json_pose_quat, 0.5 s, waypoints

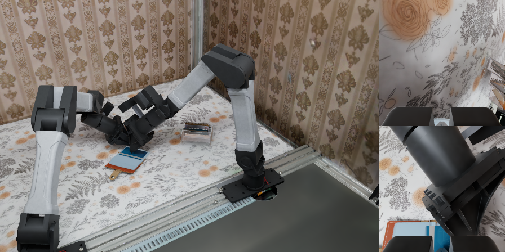R 320 -36 21, 46 56 -69, 64 -75 -18, 0. L 352 -52 18, -15 -74 -66, -10 -65 75, 0. Camera -630 252 762, 74 -39 -55, -47 -88 0
{"right": {"position": [0.320, -0.036, 0.021], "rotation": [0.211, -0.873, -0.285, -0.335], "gripper": 0.000}, "left": {"position": [0.352, -0.052, 0.018], "rotation": [0.412, 0.907, -0.078, -0.046], "gripper": 0.000}}

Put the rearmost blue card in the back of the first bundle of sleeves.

{"right": {"position": [0.321, -0.039, 0.018], "rotation": [0.208, -0.875, -0.287, -0.329]}, "left": {"position": [0.364, -0.040, 0.024], "rotation": [0.421, 0.902, -0.079, -0.046]}}
